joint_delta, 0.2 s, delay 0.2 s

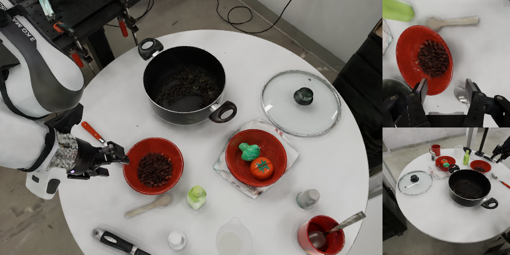R joints -61 60 30 -97 -2 145 -15, 575 -289 99, 20 40 -90, -40 -80 -45, 63. Camera 878 -336 774, -32 34 -89, 74 68 -1

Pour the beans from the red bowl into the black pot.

R490529504541508478484499
